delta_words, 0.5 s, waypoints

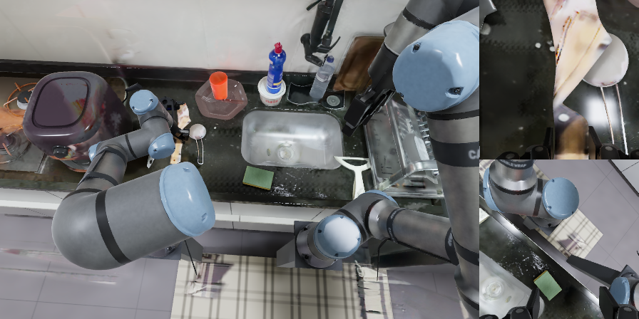R 241 481 290, -16 96 -25, -75 -28 -60, 60. L -239 934 494, 11 99 11, 99 -11 -4, 35. Camera 1005, 0 91 41, 100 0 0

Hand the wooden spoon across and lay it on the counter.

R right 0 tipaway 0 close 1 L left 40 down 16 near 17 tipaway 2 cw 2 tipleft 6 close 35
